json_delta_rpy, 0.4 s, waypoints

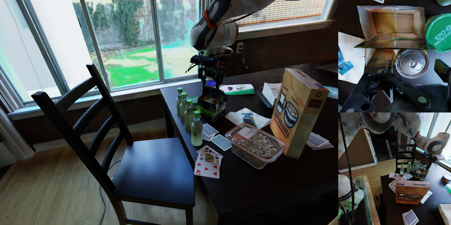R 731 -126 142, 0 0 -100, 94 35 0, 73. Camera 95 396 514, 78 -33 -53, -44 -89 -8

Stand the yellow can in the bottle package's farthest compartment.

{"arm": {"position": {"x": -2.0, "y": -8.9, "z": 92.0}, "rotation": {"roll": -0.4, "pitch": 0.0, "yaw": 0.4}, "grip": 1.00}}
